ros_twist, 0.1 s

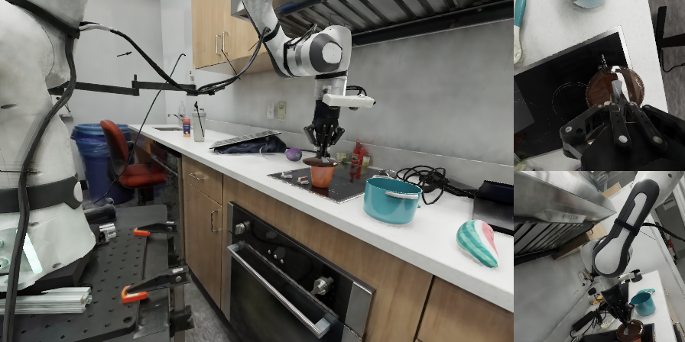R 654 112 104, 0 0 -100, -100 9 0, 12. Camera 200 -465 233, 37 89 -26, 93 -37 5

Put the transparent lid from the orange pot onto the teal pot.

twist: {linear: {x: 0.004, y: -0.042, z: 0.052}, angular: {x: 0.00, y: 0.00, z: 0.00}}
gripper: {position: 0.000}
